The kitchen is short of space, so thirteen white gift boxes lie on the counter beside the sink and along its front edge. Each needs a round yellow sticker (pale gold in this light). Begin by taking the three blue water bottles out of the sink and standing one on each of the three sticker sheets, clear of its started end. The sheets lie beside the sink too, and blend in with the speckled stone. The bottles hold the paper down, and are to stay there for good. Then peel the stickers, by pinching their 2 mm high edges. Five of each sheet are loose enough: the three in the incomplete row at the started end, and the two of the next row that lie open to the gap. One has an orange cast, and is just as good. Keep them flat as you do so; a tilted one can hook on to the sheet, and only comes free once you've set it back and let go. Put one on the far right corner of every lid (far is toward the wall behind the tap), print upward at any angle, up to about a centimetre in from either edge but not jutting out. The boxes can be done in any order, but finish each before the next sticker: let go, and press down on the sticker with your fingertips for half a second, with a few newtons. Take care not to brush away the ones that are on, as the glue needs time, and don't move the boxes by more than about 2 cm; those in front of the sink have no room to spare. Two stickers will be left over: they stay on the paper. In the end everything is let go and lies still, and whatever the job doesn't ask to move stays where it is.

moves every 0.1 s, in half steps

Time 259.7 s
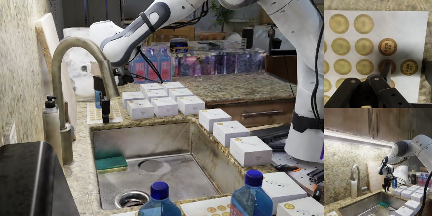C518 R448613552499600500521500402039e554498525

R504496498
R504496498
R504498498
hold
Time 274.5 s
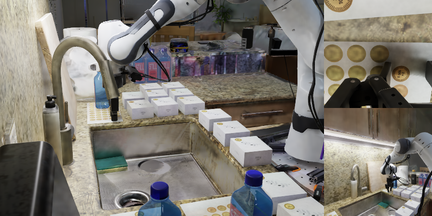C518 R455613557500600498522498403040e557494527

R485480511
R489488511
R491494511
R495498510
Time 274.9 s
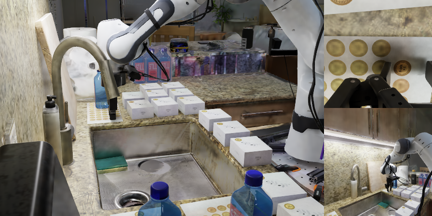C518 R454612558499600499522499402040e557494527

R497502510
R497502510
R495500510
R495496510
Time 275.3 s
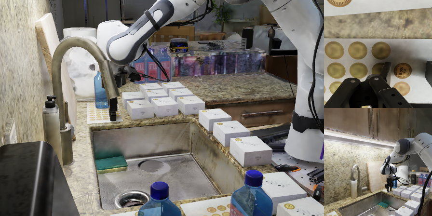C518 R454613558499600499521499402040e556495527

R495496510
R495496510
R495496510
R497496508
R499496506
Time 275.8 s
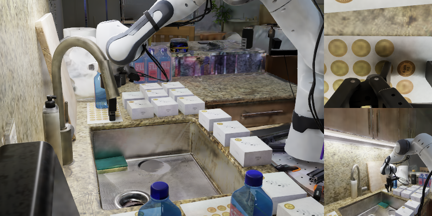C518 R453613559499600500521500402040e556495527

R502496504
R504496502
R504498500
hold
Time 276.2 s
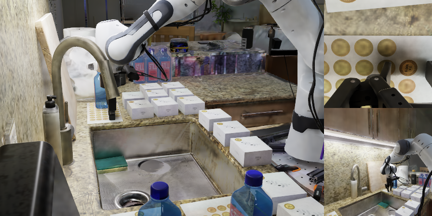C518 R453613559500600500521500402040e556495527

hold
hold
R502502500500498500469
R502504500500498500469
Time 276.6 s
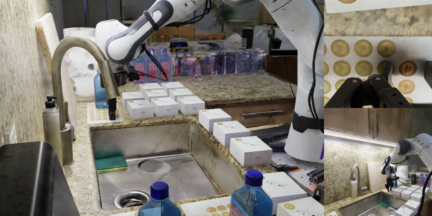C518 R453613559500600500521500402037e556495527

R500504500498500500472
R500502500498500500482
R502504500500500500491
R502502500500500500491
R508492497500500500491
R514482497
R514468497
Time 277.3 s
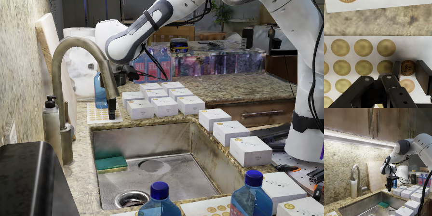C518 R453613559501600500521500402018e556495527

R514454497
R514436497
R514424497
R514422497
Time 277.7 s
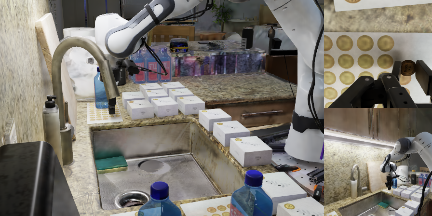C518 R453606559501600500521500402018e558493527

R512424495
R512438495
R512452495
R512470495
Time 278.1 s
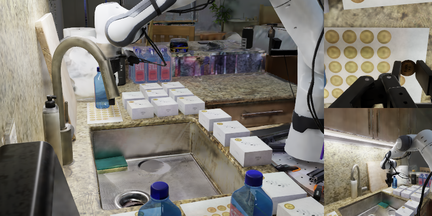C518 R453598559500600500521500402018e560490527

R512482495
R510488495
R510488495
R510488495
R510488495
R510490495
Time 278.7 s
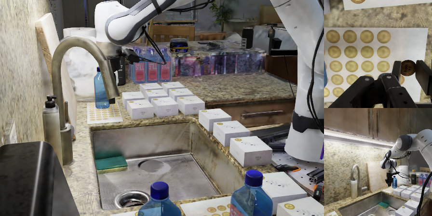C518 R454597559500600500521500402018e561489527

R510492495
R510496497
R508498497
R506502498
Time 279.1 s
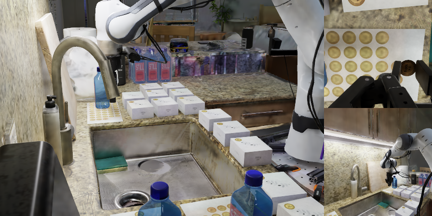C518 R455596559501600500521500402018e562488526

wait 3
R496500502
R496500502
R496500502
R496500502
R496500500
R494500500
R509498511
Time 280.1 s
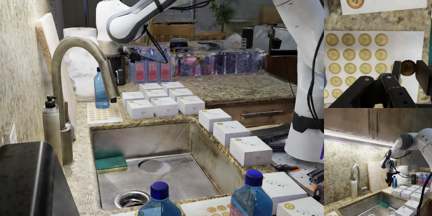C518 R455596559501600500521500402018e562488526

R524496520
R556492544
R586486565
R592482593
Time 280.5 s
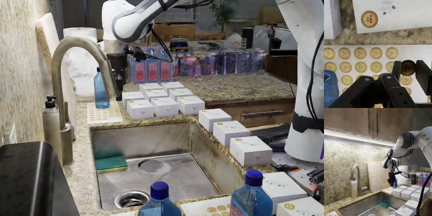C518 R460596563501600501519501402018e564486527

R587480611
R551484626496496502490
R513490635496494502490
R477500636496494502490
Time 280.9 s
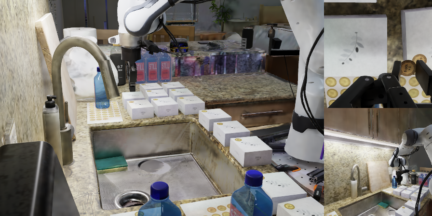C518 R471592585500600502519502402018e569483533

R449508637496496500490
R438526620494496499490
R432544604492496499490
R441556567492496499490
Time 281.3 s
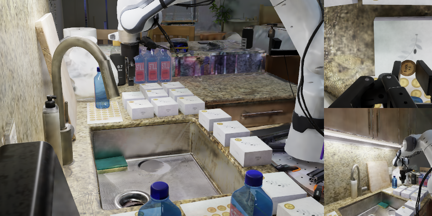C518 R467593604500600504519504402018e564490540

R453560536492496499490
R463546511490496501490
R472528498490496501490
R476512496490496501490
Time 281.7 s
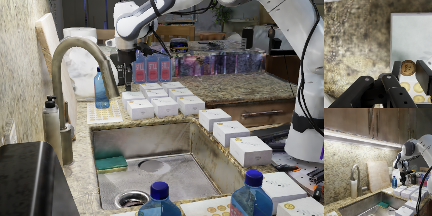C518 R464599607501600504519504402018e560496543

R480504496490496503490
R482510496490496501490
R486518495490496501490
R486522497492496501490
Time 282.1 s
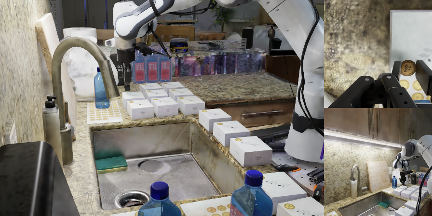C518 R464599607501600503520502402018e559497543

R486520499494498500490
R486516499494498502490
R486512499494498502490
R486510499494498502490
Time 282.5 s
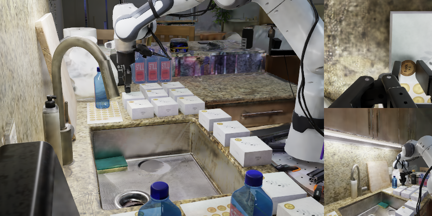C518 R464601607502600502520502402018e559498544

R484508499494498502490
R484506499494498502490
R484506499494498502490
R486506499494498502490
R490506499
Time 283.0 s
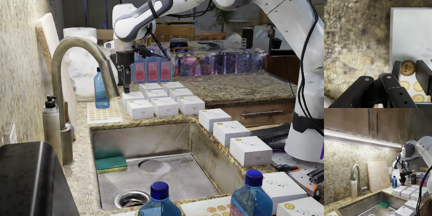C518 R463601607501600501521501402018e558499544

R494504500
R496502498
hold
hold
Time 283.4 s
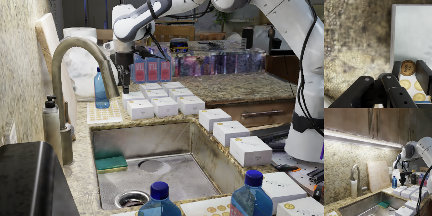C518 R462602607501600500521499402018e558500545

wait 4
R504502500
R504502502
R504504502
R504504500
R504502502500500500522
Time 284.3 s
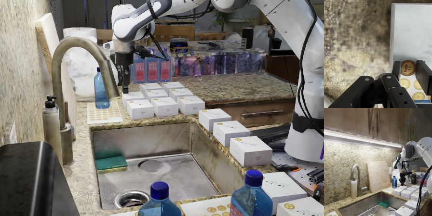C518 R462602607501600500521499402018e558500545

R504502502500500500522
R506490500500500500522
R508478497500500500513
R506474498
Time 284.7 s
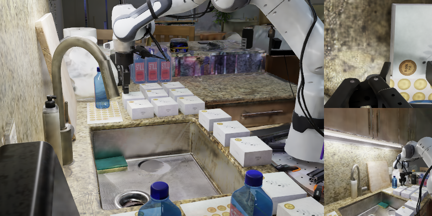C518 R462601607500600500521499402040e558500545

R504470498
R502474500500500500494
R498482504500500500494
R498492504500500500466
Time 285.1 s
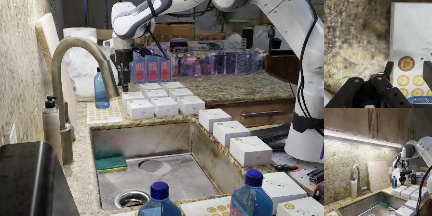C518 R461599607500600499521499402033e558500545

R497500506500500500471
R496506504500500500473
R496512504500500500484
R498516502500500500493
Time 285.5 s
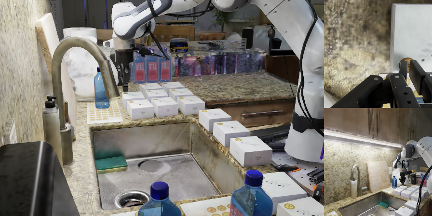C518 R462600607501600499521499402004e558500545

R500518500
R500520500
R500514500
R498510500
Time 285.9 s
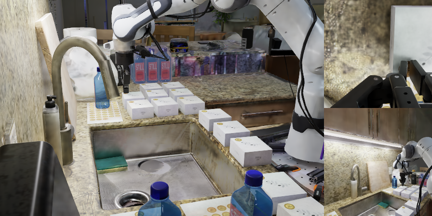C518 R462601607501600499521499402005e558500545

R498510500
R498510500
R498510500
R498510500
R498510500
R498510500
R500510500
R500510500
R500510500
R500510500
R500510500
R500510500
R500510500
R500510500
R502492498
R504474498
R518434501
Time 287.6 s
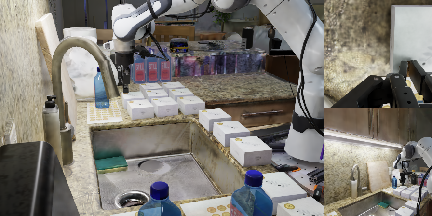C518 R462601607501600499521499402005e558500545

R534392501
R569362508500500500514
R605348511500500498510
R638350515500500496525
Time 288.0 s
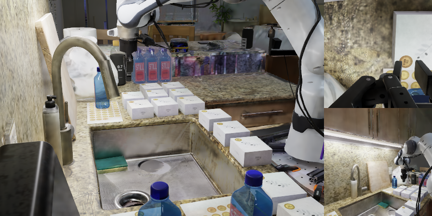C518 R466586610498600500521500402016e564492544

R656362513500500494516
R661372511500498494533
R661380509501498494523
R649394506501498494532
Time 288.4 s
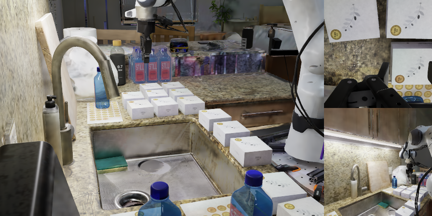C518 R485569615497600499521500402048e578479541

R635404503501498494523
R608424497501498494532
R586442495501498494523
R560462493501498492515
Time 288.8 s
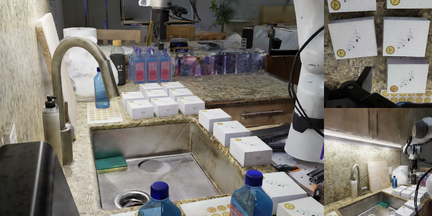C518 R497560616497600499521500402082e587473538

R542476495501500492505
R532482495501500492500
R528484498503500494500
R526482500503500494500
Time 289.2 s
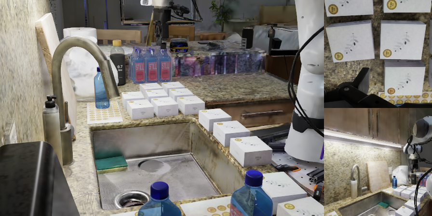C518 R499559616498600499521499402085e589472537

R524480500503500494500
R522480498
R516484497
R510490497
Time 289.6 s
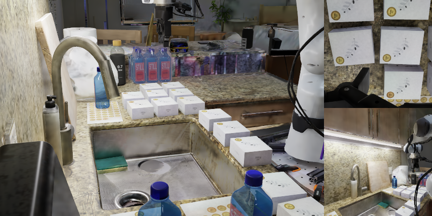C518 R502557616500600500522500402085e590471537

R504498498
R498504498
R496506498
R496504500
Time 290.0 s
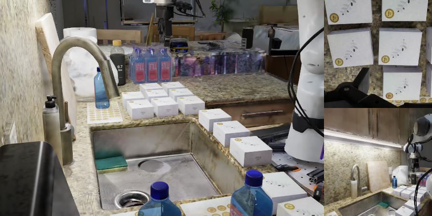C518 R502557615500600500521499402085e591471536

R496502502
R497502506
R497502506
R496502504
R494502504
R494502504
R494502504
R494502504
R494500504
R494500504
R494500504
R494498504
R496498502
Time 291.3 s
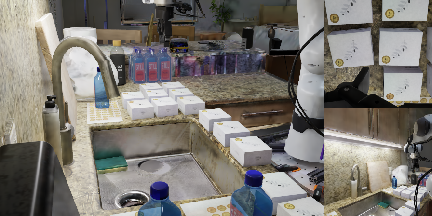C518 R502557615500600500521500402085e590471536

R496498502
hold
hold
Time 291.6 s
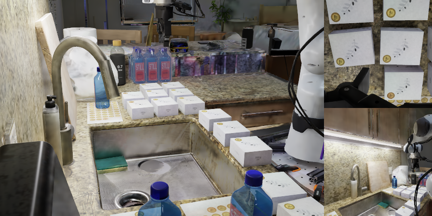C518 R502557616500600500521500402085e590471536

done
